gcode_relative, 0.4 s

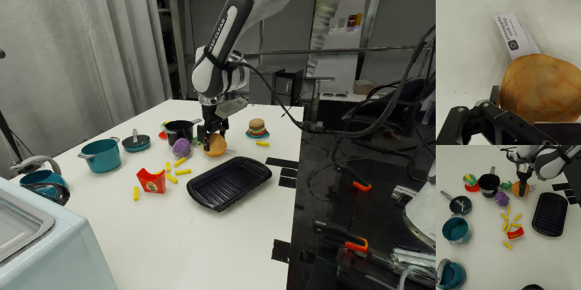R 614 -80 32, 0 0 -100, 7 100 0, 88. Camera 183 480 407, 53 -71 -47, -82 -57 -6

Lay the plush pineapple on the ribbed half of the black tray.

G91 G1 X0.1 Y-0.1 Z0.7 A-0.2 B0.0 C0.0 S43.9
